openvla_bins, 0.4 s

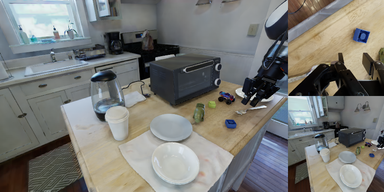R 422 26 558, -27 86 44, -96 -20 -20, 39. Camera 404, -6 -89 -46

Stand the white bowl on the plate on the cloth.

96 140 110 128 133 113 113
